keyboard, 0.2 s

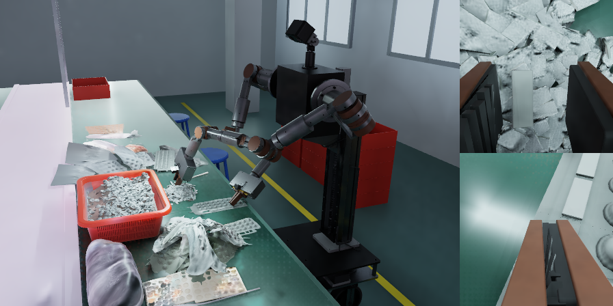R 14 851 1699, -62 56 -54, -66 0 75, 0. L -244 806 1832, -40 89 21, -30 -35 89, 25. Camera 876, 0 34 94, 100 0 0

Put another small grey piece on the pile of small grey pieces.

L> d9 r1 s14 k1 l1
